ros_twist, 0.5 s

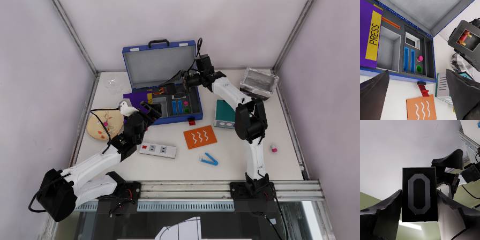R 393 65 260, -7 97 -24, -54 -24 -81, 46. L 312 147 204, 97 -9 -22, 9 -72 69, 84. Camera -179 -3 962, 50 3 -86, 0 -100 -3

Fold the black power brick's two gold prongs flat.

right_twist: {linear: {x: 0.000, y: 0.000, z: 0.000}, angular: {x: 0.00, y: 0.00, z: 0.00}}
right_gripper: {position: 0.000}
left_twist: {linear: {x: 0.033, y: -0.025, z: 0.046}, angular: {x: 0.10, y: -0.47, z: -0.20}}
left_gripper: {position: 0.084}
